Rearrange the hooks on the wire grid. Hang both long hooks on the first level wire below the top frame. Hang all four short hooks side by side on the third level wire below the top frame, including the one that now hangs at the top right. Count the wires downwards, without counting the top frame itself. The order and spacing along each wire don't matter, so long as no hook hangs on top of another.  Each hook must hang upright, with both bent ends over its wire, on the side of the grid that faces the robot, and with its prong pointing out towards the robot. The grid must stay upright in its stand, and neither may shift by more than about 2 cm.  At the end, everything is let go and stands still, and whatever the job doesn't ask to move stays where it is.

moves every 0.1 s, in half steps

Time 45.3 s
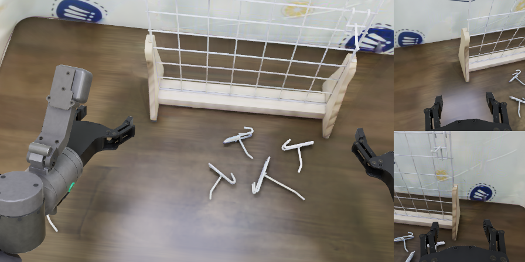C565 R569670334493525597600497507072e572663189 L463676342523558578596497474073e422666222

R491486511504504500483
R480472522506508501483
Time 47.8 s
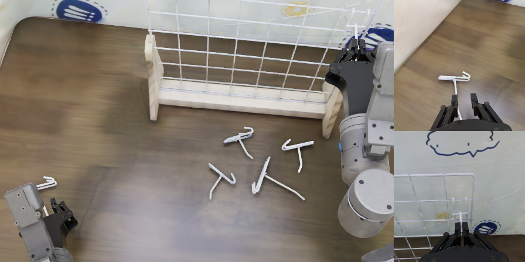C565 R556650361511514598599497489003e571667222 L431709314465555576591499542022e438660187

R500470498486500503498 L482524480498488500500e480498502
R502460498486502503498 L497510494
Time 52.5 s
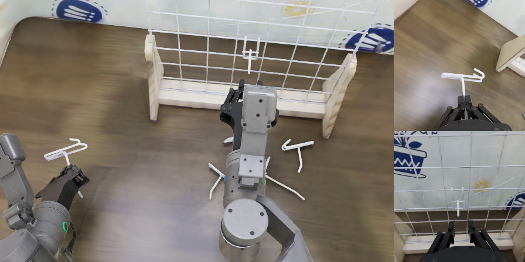C565 R520675355509521597600498491021e573664234 L446696328499566575584460536003e438667202

R551570446484488502500e577498448 L565414547505508451497e525522562
R570588454482488500500 L567416547505508449497e513518567
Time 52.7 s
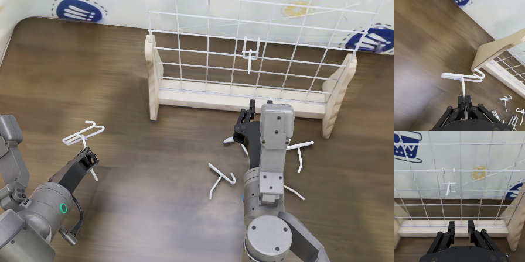C565 R526683350504527596600498496021e581664229 L455687333515564576576444533003e441669208

R570586460484486500500 L563420548503508453497
R575588464484488500500 L565422547503510451497
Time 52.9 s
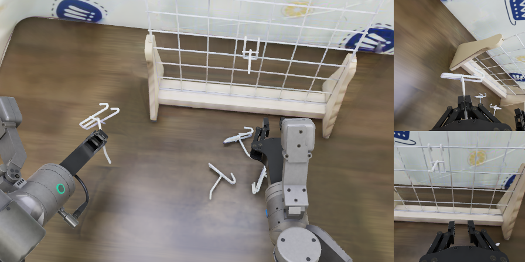C565 R533692346499532595600498502021e588662224 L462680337529560575566431530003e443670215

R575590464482488500500 L567420547503510449497e503506570
R569584467482488500500 L565422547503508449497e483502564
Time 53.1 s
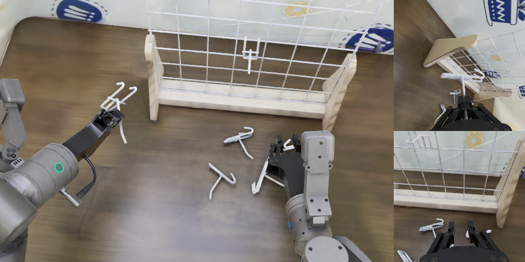C565 R539701343494538592600499507021e595660221 L470671342543552574551418527003e444671222

R567580469484490498500e541480466 L565426545501510454497
R552562474488492499500e525486473 L571426543501510452497
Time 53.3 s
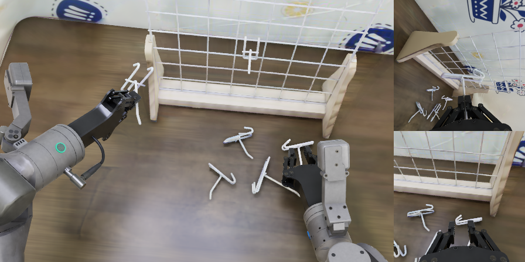C565 R545708340490543590599499511021e598658218 L478664346555543572537411525003e444671228

R542550479490496499500 L571422547501508450497e496494555
R523526490 L567428543501508452497e483492548
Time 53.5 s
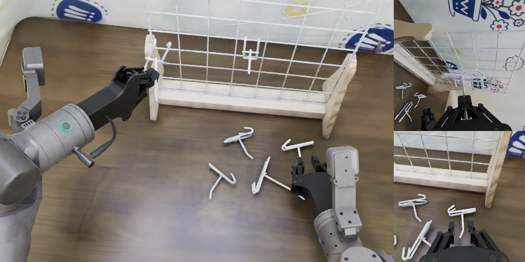C565 R549712338490546588599499512021e600657216 L486655350564531570519405524003e445670234

R508508495 L562438538502510458498
L551450529500508466497
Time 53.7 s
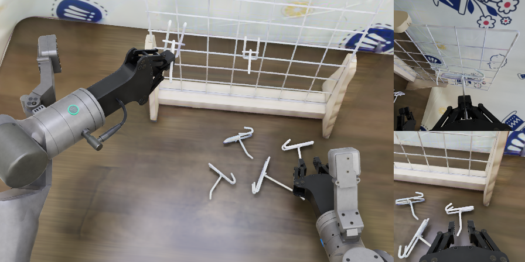C565 R549713338490546588599499512021e600656216 L492649354570521568506403523003e445669238

L539460522501506474497e493494527
L519480512501504486497e481496512
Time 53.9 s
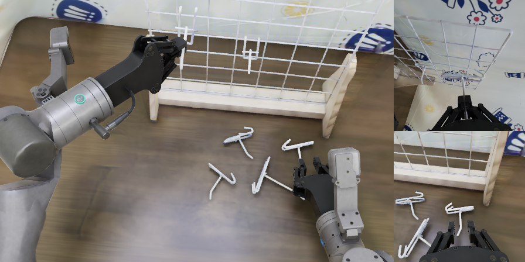C565 R549713338490546588599499512021e600656216 L495646356573514567498403523003e445669240

L502500504
hold
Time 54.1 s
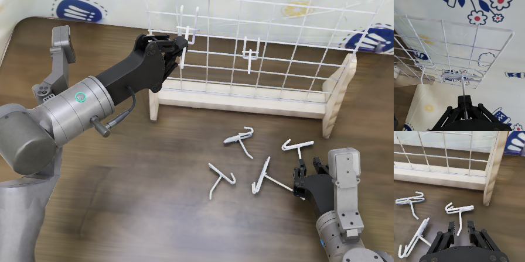C565 R549713338490546588599499512021e600657216 L495646356573514566498403523003e444669240

hold
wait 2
R498514518 L502500520500498502497
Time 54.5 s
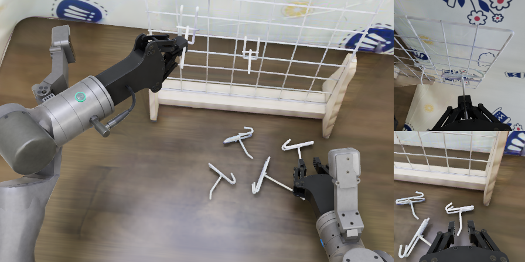C565 R549714338490546588599499512021e600657217 L495646357573515566499403523003e444669241

R496528539 L502502540498498502497
R496534543 L504498542
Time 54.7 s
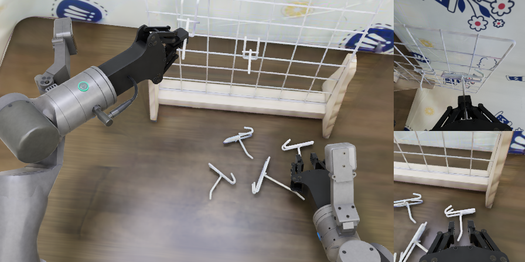C565 R549717342489546588599500512021e597658220 L496646361573516567499403524003e444668245

R496536537 L504498538e480488534
R498534522 L505500530e474490525
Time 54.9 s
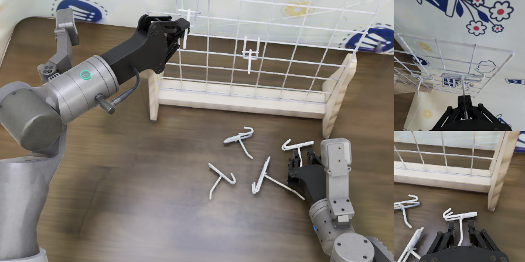C565 R549720345490546588599500512021e595659222 L496646365573515567499403524003e442667248

R499528512 L504502522
R498520504 L503504512
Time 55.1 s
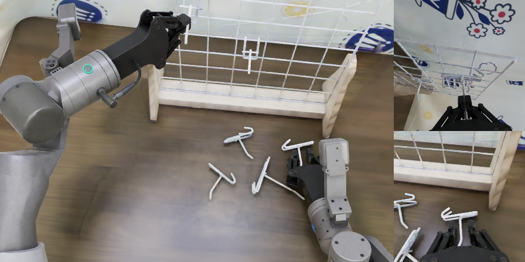C565 R549723346490546588599500512021e593660223 L496646366573516567499403524003e441666249

R498516502 L501508506
R498508502502498500479 L500516502504500502498
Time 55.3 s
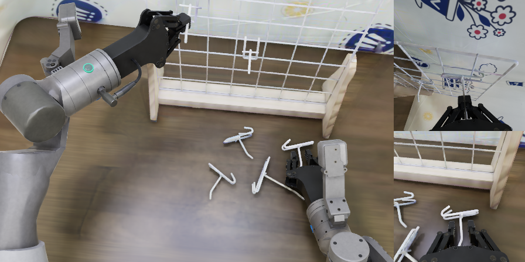C565 R548724346489546588599500512016e593660224 L496647367573515567499403523003e441666250

R500504502502498500478 L500522500
R500502500500500500490 L502526498502500500498
